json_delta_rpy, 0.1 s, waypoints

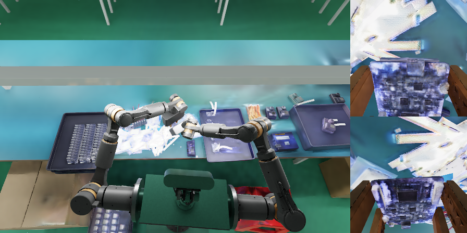R 455 50 113, 32 28 -91, -63 78 1, 40. L 486 77 112, 0 1 -100, 64 -77 0, 40. Camera -92 40 1170, 51 2 -86, 6 -100 1

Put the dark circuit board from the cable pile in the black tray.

{"right": {"position": {"x": -0.1, "y": -0.8, "z": -0.4}, "rotation": {"roll": 0.0, "pitch": -0.1, "yaw": 0.4}, "grip": 0.35}, "left": {"position": {"x": 0.0, "y": 0.1, "z": 0.0}, "rotation": {"roll": -0.3, "pitch": 0.1, "yaw": -0.1}, "grip": 0.79}}
